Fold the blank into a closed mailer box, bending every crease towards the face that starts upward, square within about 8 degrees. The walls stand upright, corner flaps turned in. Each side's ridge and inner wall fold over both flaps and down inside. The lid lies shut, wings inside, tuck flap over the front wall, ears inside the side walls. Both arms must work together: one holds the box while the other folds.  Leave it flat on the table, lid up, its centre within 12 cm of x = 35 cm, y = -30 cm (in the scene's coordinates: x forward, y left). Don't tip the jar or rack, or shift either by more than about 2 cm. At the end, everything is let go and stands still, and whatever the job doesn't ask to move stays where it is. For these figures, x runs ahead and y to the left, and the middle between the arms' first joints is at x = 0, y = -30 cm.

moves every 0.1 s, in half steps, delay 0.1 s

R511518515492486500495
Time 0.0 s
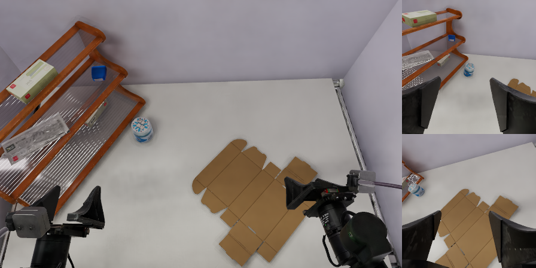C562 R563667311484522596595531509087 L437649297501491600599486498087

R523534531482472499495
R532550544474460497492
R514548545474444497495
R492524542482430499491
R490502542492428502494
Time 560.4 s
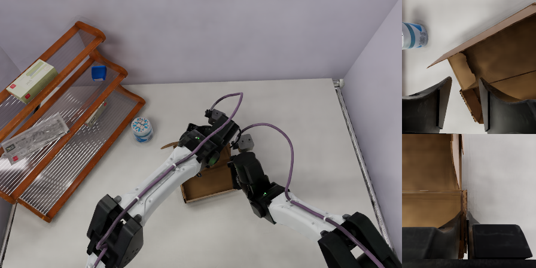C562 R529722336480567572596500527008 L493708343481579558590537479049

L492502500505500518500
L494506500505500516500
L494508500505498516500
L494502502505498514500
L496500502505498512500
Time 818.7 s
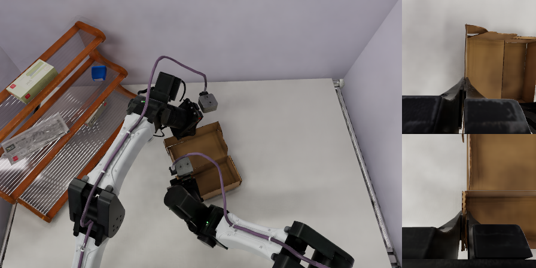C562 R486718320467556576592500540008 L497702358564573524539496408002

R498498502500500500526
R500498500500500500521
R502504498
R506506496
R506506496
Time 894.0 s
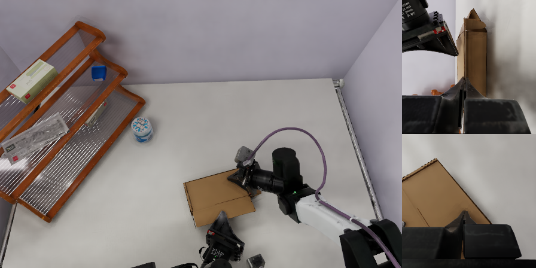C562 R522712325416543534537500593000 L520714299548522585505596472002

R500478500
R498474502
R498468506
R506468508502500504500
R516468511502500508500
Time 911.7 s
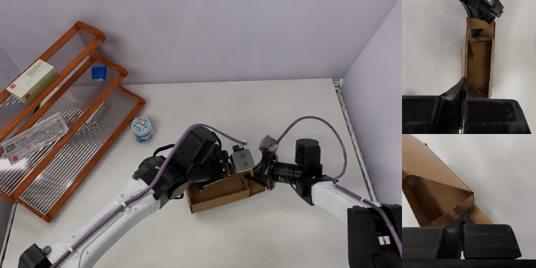C562 R535715329412539528538521590000 L513683320563569535530520407002

L508524496490504498500
L508522498490504500500
L504514498494502500500
L502506498
hold
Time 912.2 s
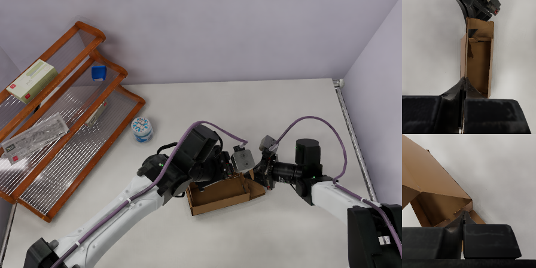C562 R535715329412539528538520590000 L514687319563571531528516405002

hold
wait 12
R508488496
R514478493
R520468491498500500500
R527462489
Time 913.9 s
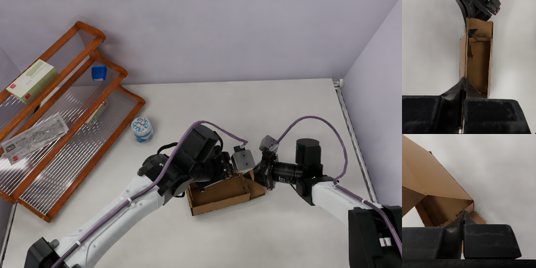C562 R535713329412538527537521591000 L514687319564571530528515405002

R529472487498512494514
R531482485502526490506
R529492479505536486506
R533510475503544484500
R531514483503548484505
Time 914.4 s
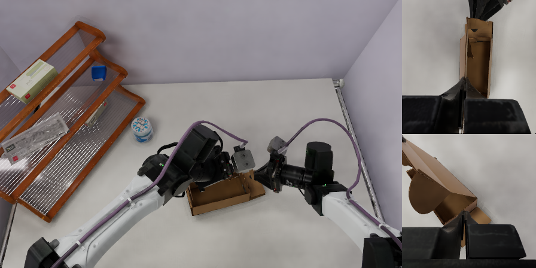C562 R538706325415538536545517588004 L514687319564571530528515405002

R532514491505552482500
R536512496505554482500
R538508498507556482500
R540514496507558482514
R541524490507558480514
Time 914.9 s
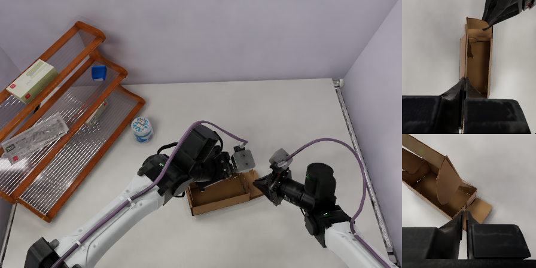C562 R540704320429542556565508576009 L514687319564571530528515405002

R543530488505560480521
R547530488507560478513
R548526490507562478520
R552524490509564478512
R555524488509566478520
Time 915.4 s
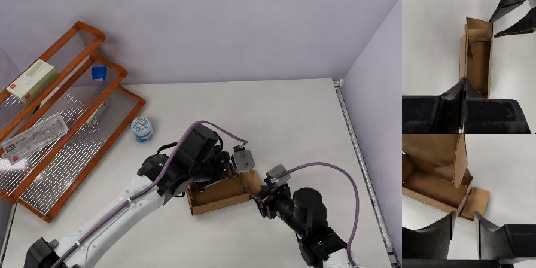C562 R541706314448545573581497559039 L514687319564571531528516405002

R559528487509568478513
R558534495507556482509
R558538501505544486500
R556536509502534490500
R542530508502524492500
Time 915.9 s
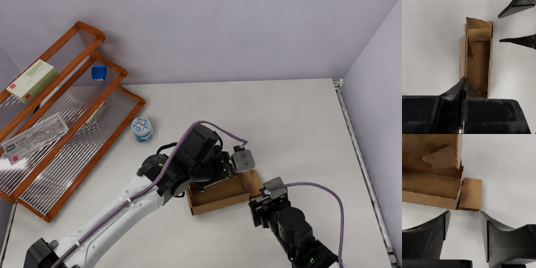C562 R544709311469545584591488540055 L514686319564571531528516405002

R532528505502518494500
R530528503502516494500
R528532501500514494500
R528534501500514494500
R526530501500514494500
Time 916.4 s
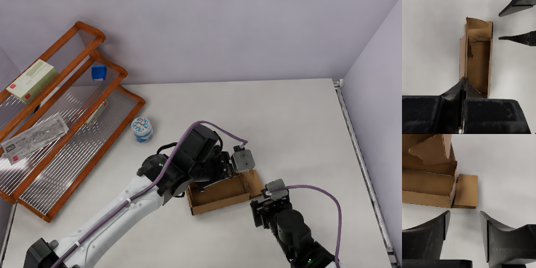C562 R546712311472544585592488536055 L514686319564571531528516405002

R526524501502514494500
R524516503502514494500
R524514503502512494500
R524516501500512494500
R524518501500512494500
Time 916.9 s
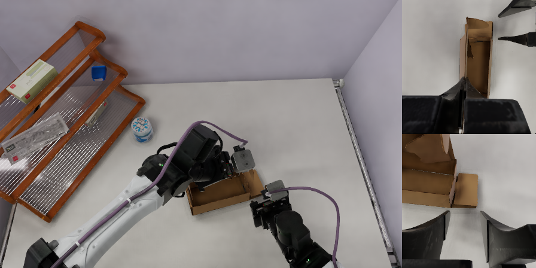C562 R546713311473544586593487535055 L514686319564571531528516405002

R524516501498510494500
R518510501500508496500
R510500502
R508500502
R504500502
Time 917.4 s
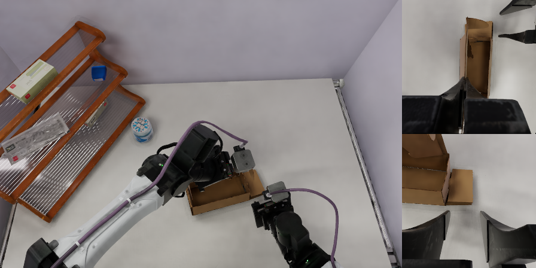C562 R548715311478544587594485531055 L514686319564571531528516405002

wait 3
R496502498503492486500
R494502498507486472500
R492500500510480460494
R488498499514476453494
R488494501516474451493
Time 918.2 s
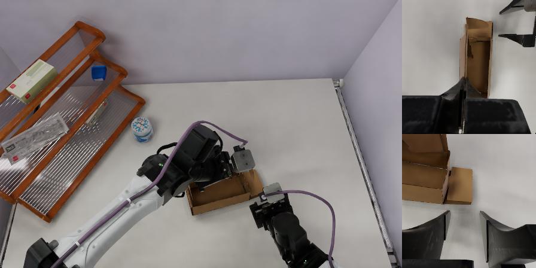C562 R548716311479545587590475535052 L514686319564571531528516405002

R488490503518474449500
R490488506518474449495
R490486506520474449500
R488486505520474449495
R488486505520474449500
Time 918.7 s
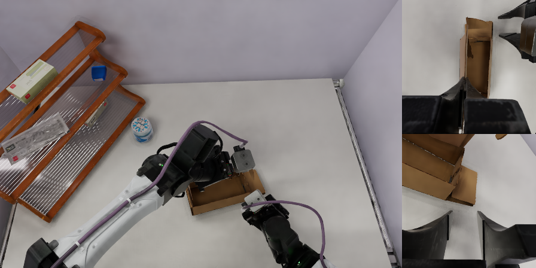C562 R547717311478544587573449545045 L514686319564571531528516405002

R488488503518474447495
R488488503518474447500
R488488503518472447495
R486488503518472449500
R486488503518472449494
